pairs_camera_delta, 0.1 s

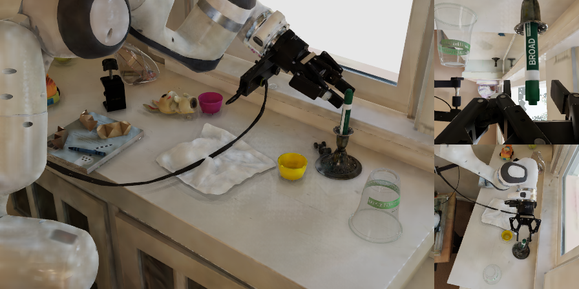R 243 -93 1133, 74 65 -16, 54 -44 72, 50. Camera 696, 0 -84 -54

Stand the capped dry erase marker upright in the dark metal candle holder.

position x=+1 y=-2 z=+0 grip=+1
